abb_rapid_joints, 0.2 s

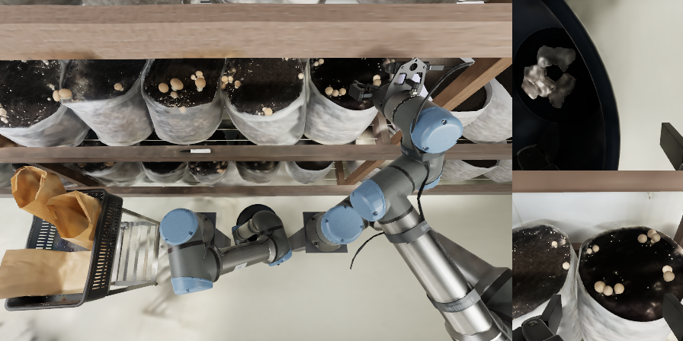R joints -56 -34 -133 -50 63 18, 370 -316 1382, 85 2 -53, 2 -100 0, 88. L joints 196 -223 -71 26 100 9, -14 -9 215, 17 2 -98, -98 -10 -17, 87. Camera -103 13 1931, 35 0 -94, -1 -100 0
T_ROB_R: MoveAbsJ [-56.4,-33.6,-133.3,-49.6,63.3,18.2], vmax, fine, tool0;
T_ROB_R: g_MoveTo 87.6;
T_ROB_L: MoveAbsJ [195.9,-223.4,-71.2,26.5,99.9,9.4], vmax, fine, tool0;
T_ROB_L: g_MoveTo 86.9;

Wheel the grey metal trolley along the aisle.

T_ROB_L: MoveAbsJ [194.3,-218.0,-80.4,30.0,99.9,7.7], vmax, fine, tool0;
T_ROB_L: g_MoveTo 87.1;
